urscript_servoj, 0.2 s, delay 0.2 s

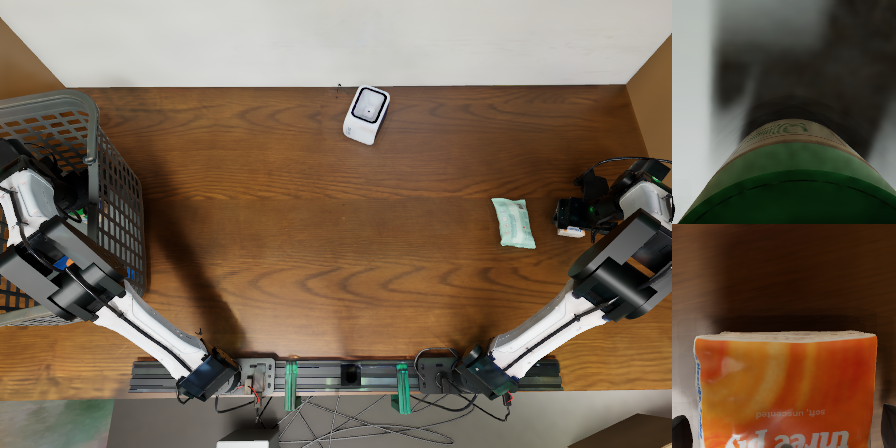R joints -43 127 93 -48 -6 -33, 339 -543 22, 17 -3 -98, -15 -99 0, 71. L joints 43 129 108 -49 1 1, 372 605 80, 25 22 -94, 67 -74 1, 88. Camera 19 18 871, 35 0 -94, -1 -100 0
servoj([-0.7568, 2.2147, 1.6205, -0.8342, -0.0985, -0.5690]) # right
rq_move(70) # right
servoj([0.7577, 2.2445, 1.8765, -0.8598, 0.0215, 0.0232]) # left
rq_move(23) # left

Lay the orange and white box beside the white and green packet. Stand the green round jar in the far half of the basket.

servoj([-0.7595, 2.1741, 1.7099, -0.9183, -0.0973, -0.5715]) # right
rq_move(68) # right
servoj([0.7566, 2.1841, 2.0234, -1.0242, 0.0205, 0.0219]) # left
rq_move(21) # left
